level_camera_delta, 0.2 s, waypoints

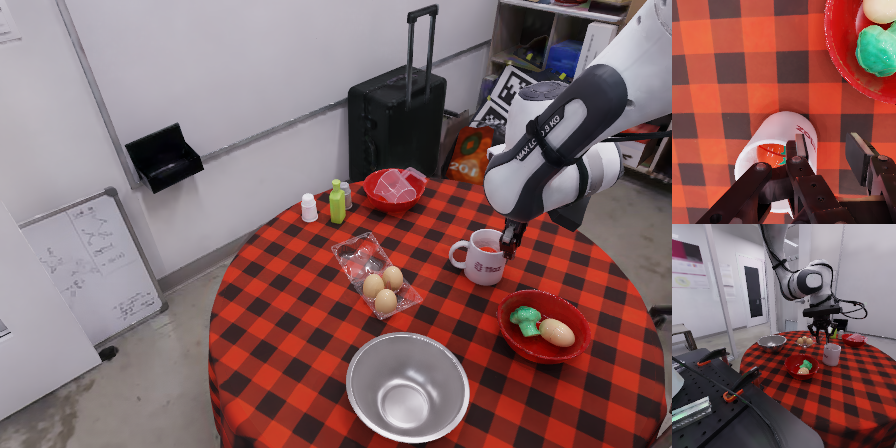R 319 611 660, 10 99 11, -55 15 -82, 35. Camera 750, -3 63 77, 100 4 0

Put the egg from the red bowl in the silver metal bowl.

R518510464511512491503
